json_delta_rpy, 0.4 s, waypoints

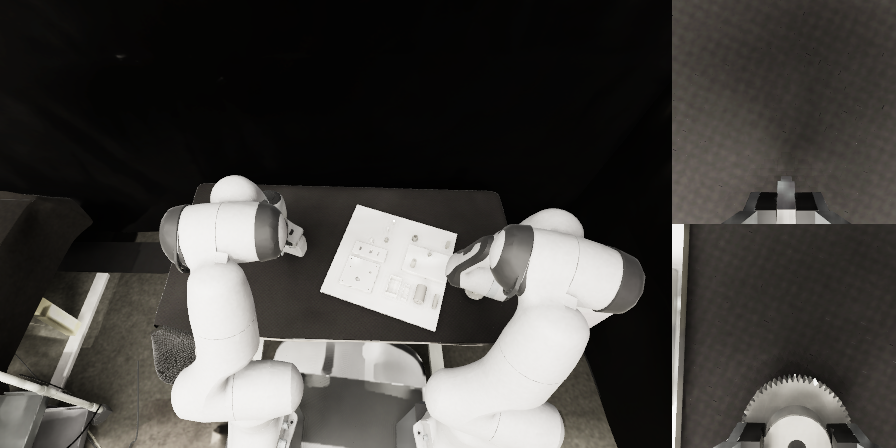R 411 -368 45, -2 1 -100, -24 -97 0, 33. L 501 287 39, -2 2 -100, -26 -97 -2, 9. Camera -145 49 1152, 57 4 -82, 7 -100 1

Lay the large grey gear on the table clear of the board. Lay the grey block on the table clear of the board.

{"right": {"position": {"x": 7.4, "y": -6.1, "z": -21.8}, "rotation": {"roll": -0.6, "pitch": -1.0, "yaw": -0.1}, "grip": 0.00}, "left": {"position": {"x": -6.9, "y": 3.0, "z": -13.3}, "rotation": {"roll": -1.2, "pitch": -1.3, "yaw": 1.1}, "grip": 0.00}}
